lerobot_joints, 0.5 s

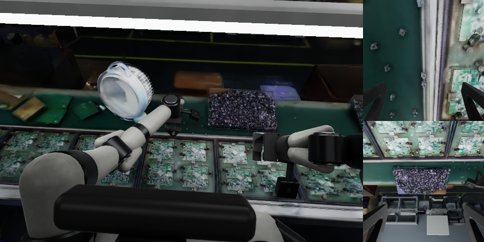R joints 46 76 108 -142 20 -67 -92, 280 -254 336, 57 -2 -82, 2 100 -1, 89. L joints -36 -3 -33 -60 -62 31 -86, 570 34 51, 0 -1 -100, -100 2 0, 89. Camera -74 -25 826, 66 3 -75, 6 -100 1
{"right_j1.pos": 46.5, "right_j2.pos": 76.1, "right_j3.pos": 108.2, "right_j4.pos": -142.2, "right_j5.pos": 20.2, "right_j6.pos": -67.0, "right_j7.pos": -91.9, "right_grip.pos": 99, "left_j1.pos": -35.9, "left_j2.pos": -3.0, "left_j3.pos": -33.1, "left_j4.pos": -60.4, "left_j5.pos": -61.5, "left_j6.pos": 30.5, "left_j7.pos": -85.6, "left_grip.pos": 99}

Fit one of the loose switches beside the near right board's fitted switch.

{"right_j1.pos": 46.5, "right_j2.pos": 76.1, "right_j3.pos": 108.2, "right_j4.pos": -142.2, "right_j5.pos": 20.2, "right_j6.pos": -67.0, "right_j7.pos": -91.9, "right_grip.pos": 99, "left_j1.pos": -35.8, "left_j2.pos": -4.7, "left_j3.pos": -32.0, "left_j4.pos": -57.7, "left_j5.pos": -62.7, "left_j6.pos": 29.3, "left_j7.pos": -84.5, "left_grip.pos": 36}
